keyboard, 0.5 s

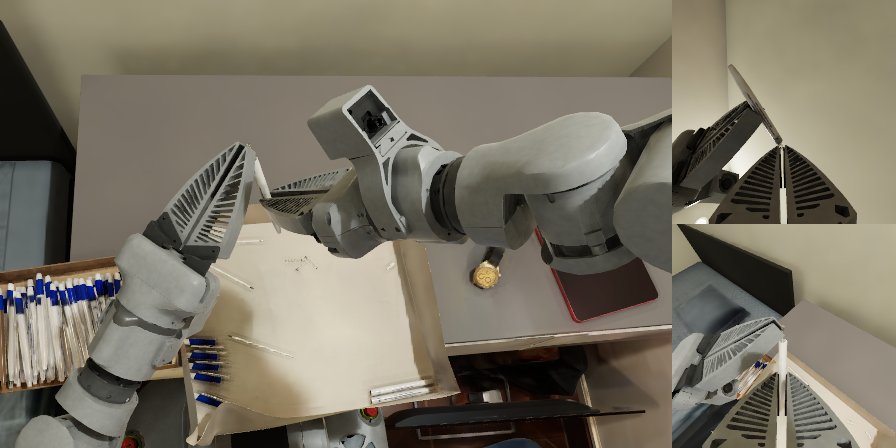R 21 559 244, -52 80 29, 63 14 76, 8. L -19 507 267, 45 -41 79, -80 22 56, 4. Camera 881, 14 92 37, 99 -15 0

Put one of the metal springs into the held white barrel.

R> x3 L> d1 f4 s2 x2
